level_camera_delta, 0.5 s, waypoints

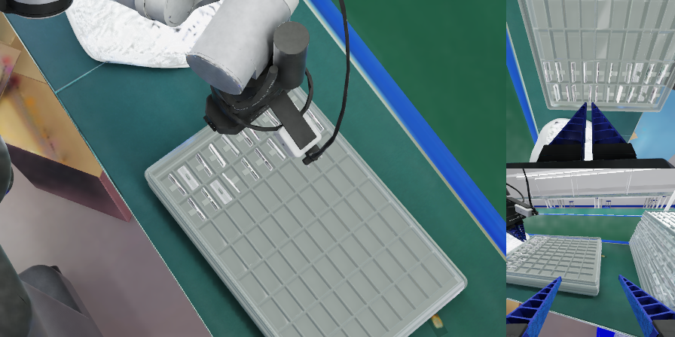R 54 944 -2, 64 30 71, 74 2 -68, 103. L -6 994 380, 3 100 -1, -76 2 -65, 11. Camera 1105, 0 96 30, 100 0 0

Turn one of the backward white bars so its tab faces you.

L503503494501505504499
